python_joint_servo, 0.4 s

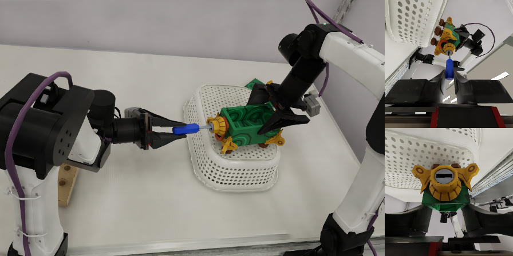R joints 10 102 93 -82 -16 90, 303 -167 171, -8 26 -96, -98 -17 3, 74. L joints -21 101 31 64 59 -118, 268 31 169, 17 -98 -4, 55 6 83, 22. Camera -249 190 731, 66 -24 -71, -15 -97 19
right.servo_j([0.168, 1.782, 1.626, -1.437, -0.285, 1.570])
right.gripper.move(0.074)
left.servo_j([-0.364, 1.763, 0.549, 1.109, 1.034, -2.060])
left.gripper.move(0.022)

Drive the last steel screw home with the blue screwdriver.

right.gripper.move(0.033)
left.servo_j([-0.368, 1.780, 0.551, 1.116, 1.025, -2.059])
left.gripper.move(0.000)
